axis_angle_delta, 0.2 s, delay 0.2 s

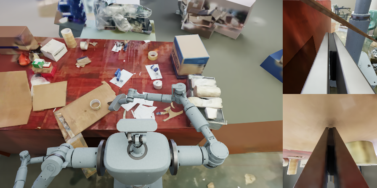R 515 246 45, 33 63 -70, -88 47 0, 0. L 122 516 -71, 18 -97 -17, -98 -18 -1, 0. Camera -180 -7 1188, 57 -2 -82, -2 -100 1

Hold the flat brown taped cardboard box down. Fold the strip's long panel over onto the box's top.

right position: -0.1 0.0 -0.8; rotation: 0.24 -0.30 0.92 0.2
left position: 0.5 -1.7 0.7; rotation: -0.12 0.98 -0.15 0.2
